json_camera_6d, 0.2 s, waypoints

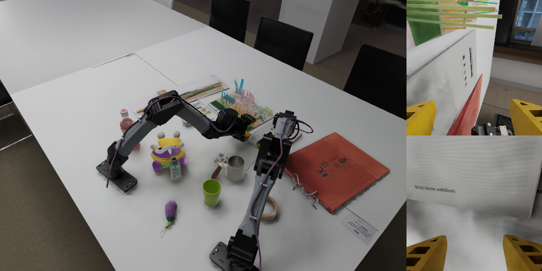R 280 78 1263, -26 51 82, 59 75 -29, 50. L 226 -40 1316, 81 -10 58, 24 -85 -48, 66. Camera 956, 0 -73 -69
{"right": {"position": [0.280, 0.078, 1.263], "rotation": [0.762, -0.413, 0.498, 0.594, 0.751, -0.287], "gripper": 0.050}, "left": {"position": [0.226, -0.040, 1.316], "rotation": [-0.532, -0.525, 0.664, 0.238, -0.846, -0.478], "gripper": 0.066}}

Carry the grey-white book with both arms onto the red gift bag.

{"right": {"position": [0.284, 0.074, 1.269], "rotation": [0.770, -0.436, 0.466, 0.592, 0.761, -0.264], "gripper": 0.048}, "left": {"position": [0.226, -0.040, 1.316], "rotation": [-0.532, -0.525, 0.664, 0.238, -0.846, -0.478], "gripper": 0.065}}
